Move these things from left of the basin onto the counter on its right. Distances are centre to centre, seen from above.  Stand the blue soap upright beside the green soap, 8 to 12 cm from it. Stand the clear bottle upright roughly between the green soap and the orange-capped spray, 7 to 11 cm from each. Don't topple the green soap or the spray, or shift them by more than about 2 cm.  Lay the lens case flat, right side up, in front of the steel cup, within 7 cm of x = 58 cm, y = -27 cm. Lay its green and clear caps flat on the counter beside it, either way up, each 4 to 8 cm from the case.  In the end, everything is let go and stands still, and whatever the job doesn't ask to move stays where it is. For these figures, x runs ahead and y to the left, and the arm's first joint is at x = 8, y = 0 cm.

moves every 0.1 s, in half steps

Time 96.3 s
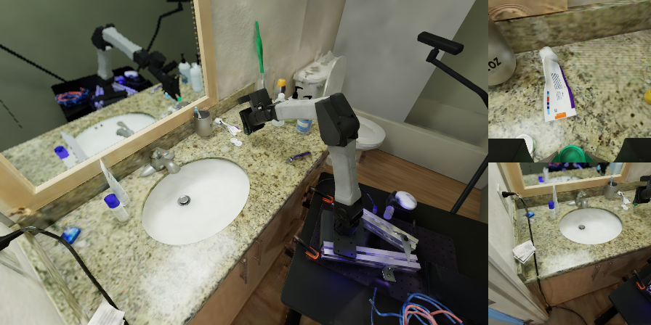C545 R503655462454563563580499560029

R498490503
R496496502
R497498501
R496498502
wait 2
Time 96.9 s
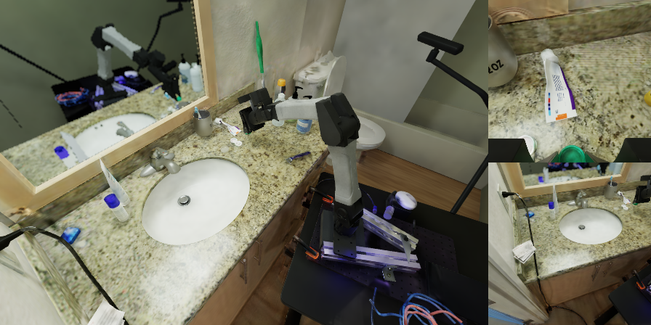C545 R502655462453563563580499560029

hold
R498498503
hold
R499498502
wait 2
R496512507
R492522512
R492532512
R496538507
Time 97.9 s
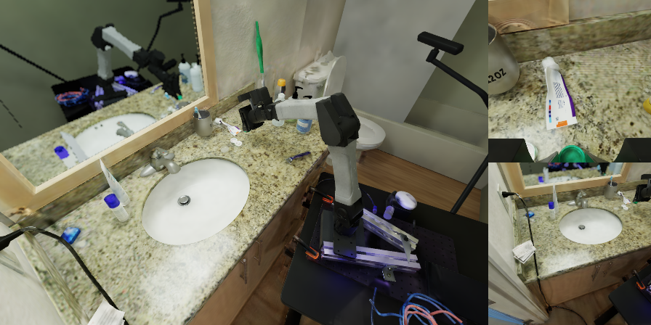C545 R501653463452559564580500560029

R498550503493500496490
R501558503493500496490
R501560503493500496490
R504564498492500495490
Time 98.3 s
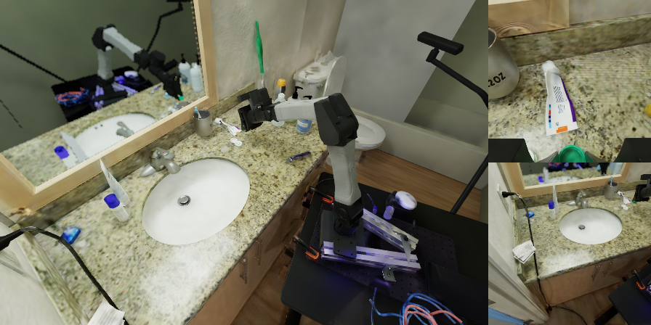C545 R500653465451557565580500560029

R506566494489500491490
R508570491489500491490
R510572492489500491490
R511568490489500491490
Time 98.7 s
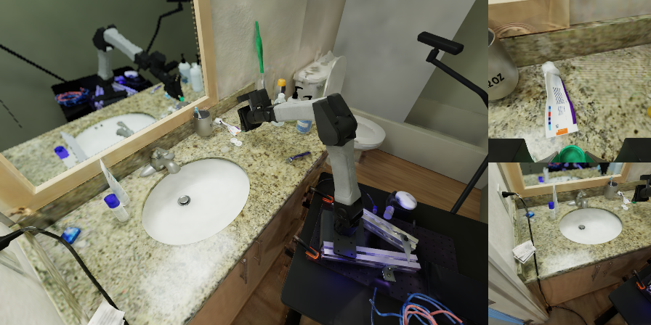C545 R499654466450557566580500560029

R512570489488500490490
R513570487488500490490
R513568487488500490490
R513566487489500491490
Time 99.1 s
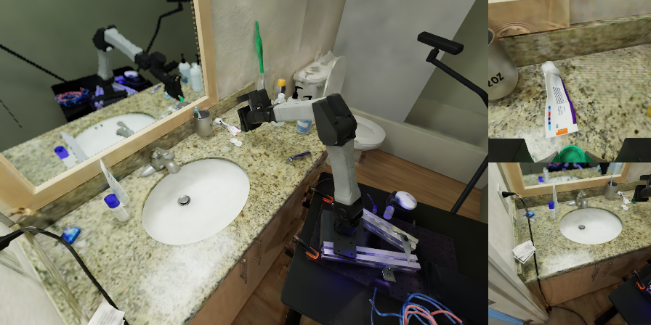C545 R499655466450557566580500560029

R512566489489500491490
R513560487489500491490
R510540492492500495490
R505516496
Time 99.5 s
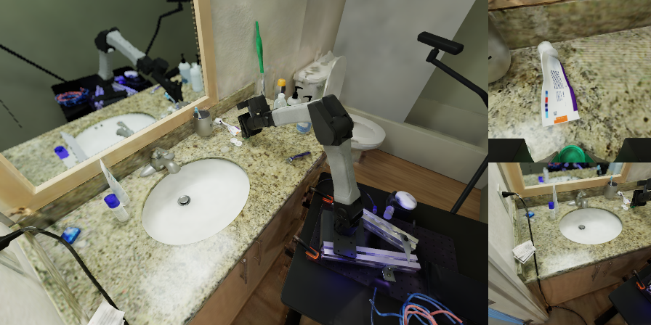C545 R500663464452562563580500560029

hold
R503498499
R503498499
R502496501
R502496501
R502496501
R502496501
R502496501
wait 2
R500496500500502500517
R500496500500500500517
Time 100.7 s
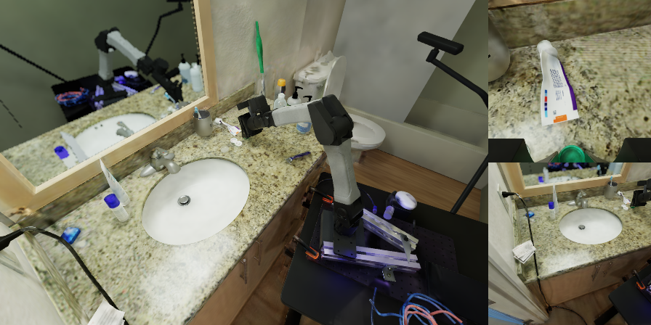C545 R500663464452562562580500561038

R500496500500500500516
hold
R500496500
R499496502
R504468493
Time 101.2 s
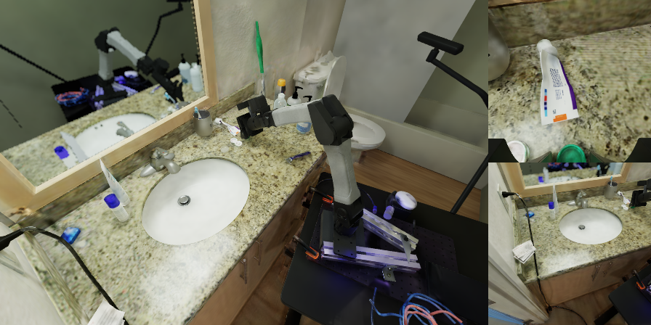C545 R501664464453562562580500561045

R509442487
R520422473
R522404469508500505500
R521410471510500507529
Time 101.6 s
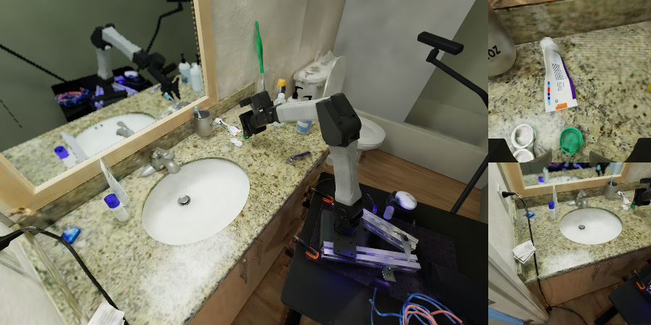C545 R504656459454564561580500561052

R518436476508500505529
R516466479505502503515
R516488479
R512486482
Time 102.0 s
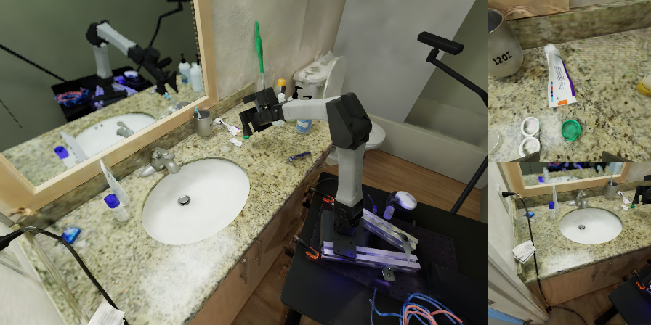C545 R507652456453563562580500561074

R510476485
R509468487
R509468487
R507474490
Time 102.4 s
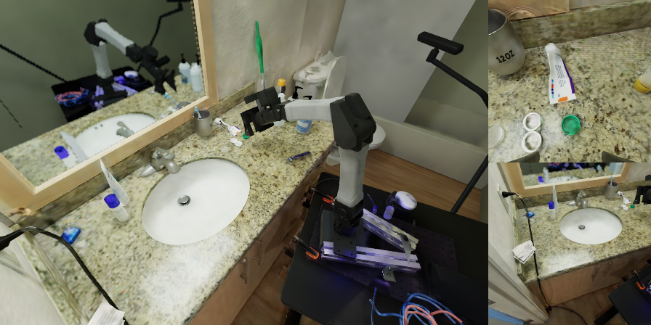C545 R508650454453563562580500561074

R504480493
R503486495
R503486495
R502484497
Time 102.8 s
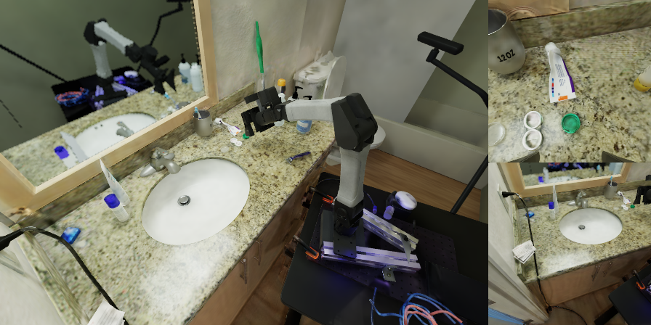C545 R509650453453563562580500561074

R501484498
R498488499
R498496499
hold
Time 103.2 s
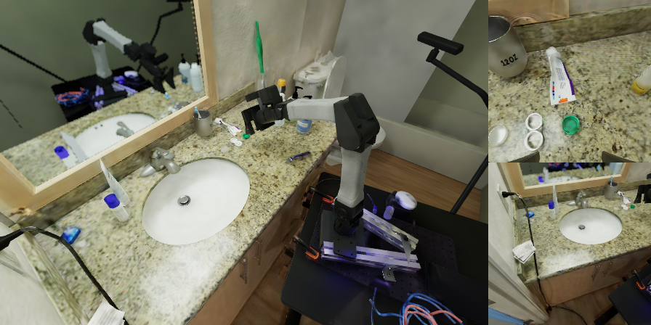C545 R509647453452561563580500561074

hold
hold
hold
hold
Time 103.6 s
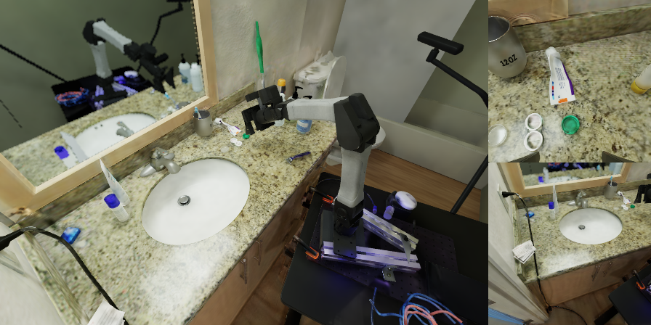C545 R509647453452561563580500560074

hold
hold
hold
hold
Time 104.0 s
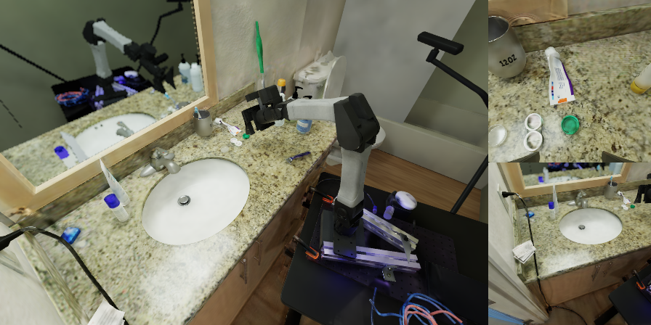C545 R509647453453561563580500560074

hold
hold
hold
hold
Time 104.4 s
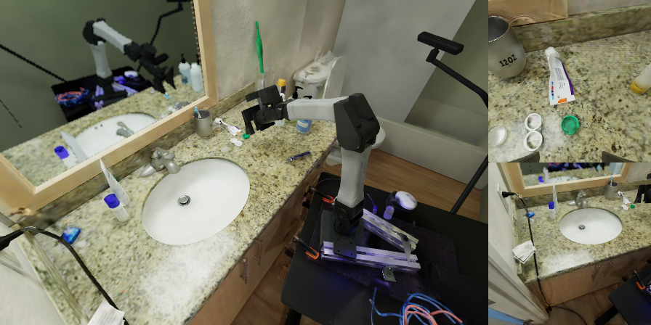C545 R509647453453561563580500560074

done
